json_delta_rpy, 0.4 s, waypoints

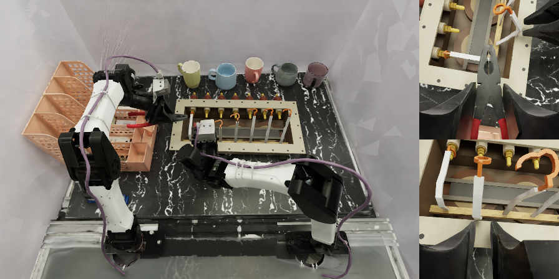R 322 56 130, 95 -3 -32, 0 -100 9, 20. L 387 187 198, 8 -85 -52, -99 -13 6, 31. Camera -94 31 847, 51 2 -86, 1 -100 -2

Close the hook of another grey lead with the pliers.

{"right": {"position": {"x": -8.9, "y": -22.8, "z": 39.6}, "rotation": {"roll": 5.4, "pitch": -14.4, "yaw": 6.7}, "grip": 0.20}, "left": {"position": {"x": -26.2, "y": -53.1, "z": 28.4}, "rotation": {"roll": 2.5, "pitch": -15.6, "yaw": 6.4}, "grip": 0.05}}
